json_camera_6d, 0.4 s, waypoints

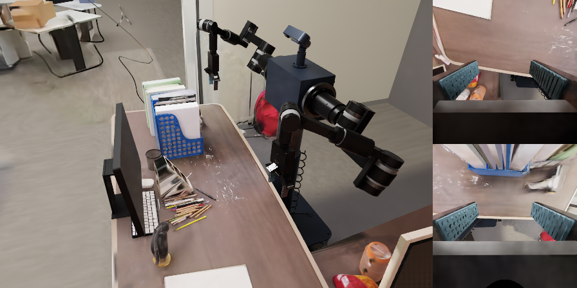R -18 -340 1915, 0 84 55, -30 -52 80, 84. L 238 176 1254, -1 83 56, -38 -52 77, 84. Camera 1154, 0 -83 -56
{"right": {"position": [-0.018, -0.340, 1.915], "rotation": [-0.955, 0.161, -0.247, -0.295, -0.521, 0.801], "gripper": 0.084}, "left": {"position": [0.238, 0.176, 1.254], "rotation": [-0.925, 0.203, -0.320, -0.379, -0.517, 0.767], "gripper": 0.084}}

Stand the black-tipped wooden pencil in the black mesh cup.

{"right": {"position": [-0.017, -0.342, 1.914], "rotation": [-0.955, 0.161, -0.247, -0.295, -0.521, 0.801], "gripper": 0.034}, "left": {"position": [0.237, 0.175, 1.252], "rotation": [-0.925, 0.203, -0.320, -0.379, -0.517, 0.767], "gripper": 0.030}}
